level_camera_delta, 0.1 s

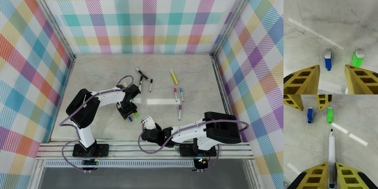R 21 911 294, -38 72 59, 83 -2 56, 8. L -87 920 374, 11 98 -16, 83 0 56, 36. Camera 952, -1 87 50, 100 1 0

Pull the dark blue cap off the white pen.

R500500500500500500492 L514490509500500501501
